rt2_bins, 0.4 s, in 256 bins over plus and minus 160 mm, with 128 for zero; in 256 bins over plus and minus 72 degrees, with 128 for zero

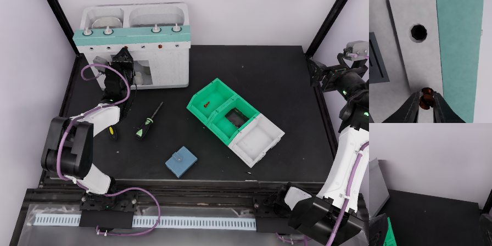R 335 -353 404, 95 26 -19, 26 -96 -1, 86. L 469 268 273, 100 10 0, 1 -14 99, 13. Camera -176 22 955, 47 3 -88, 4 -100 -1

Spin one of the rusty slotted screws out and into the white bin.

0 128 128 128 128 128 128 1 128 129 129 128 128 128 255
